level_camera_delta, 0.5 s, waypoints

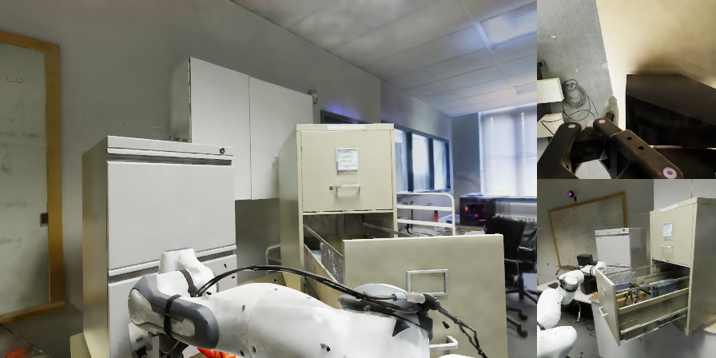R -243 502 640, -3 100 -4, -50 1 87, 77. Camera 555, 0 -2 100, 100 3 0

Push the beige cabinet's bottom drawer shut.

R502486497500500500506
